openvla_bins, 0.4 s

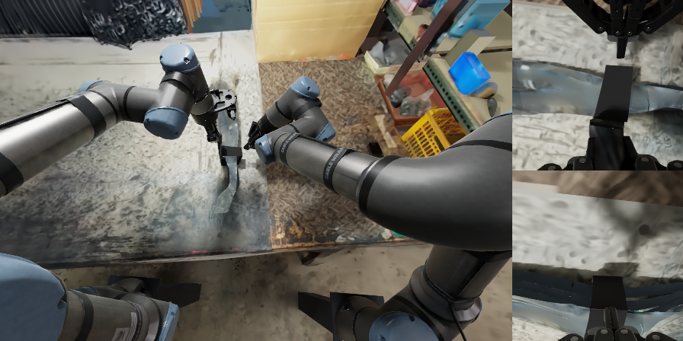R -32 -89 800, -57 46 69, 17 88 -45, 0. L -138 -118 729, 8 38 92, 21 90 -38, 28. Camera 761, 0 -45 -89

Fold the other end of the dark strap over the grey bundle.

131 123 119 128 128 128 0 128 128 128 128 128 128 0
